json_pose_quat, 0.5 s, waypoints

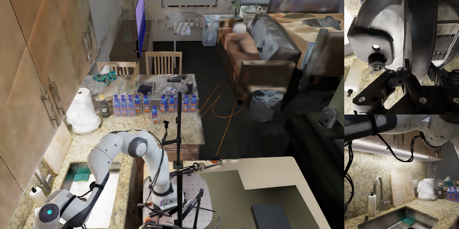R 581 390 444, 43 -12 -89, 40 91 7, 29. Camera 17 964 1626, -7 -77 -63, -100 10 0
{"arm": {"position": [0.581, 0.390, 0.444], "rotation": [0.229, 0.207, 0.951, -0.016], "gripper": 0.029}}

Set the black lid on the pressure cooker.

{"arm": {"position": [0.586, 0.401, 0.420], "rotation": [0.212, 0.207, 0.954, -0.044], "gripper": 0.000}}
